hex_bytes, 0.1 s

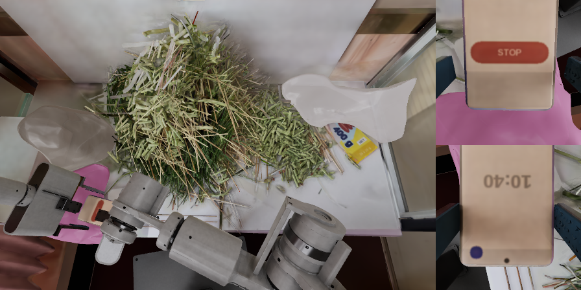R -303 669 31, -41 91 11, 25 0 97, 76. L -393 665 55, 28 96 -8, -25 -1 -97, 94. Base. Camera 776, -3 94 35, 100 3 0

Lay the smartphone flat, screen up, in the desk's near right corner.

8008008008008008004A57F28057B880080080001E800800800
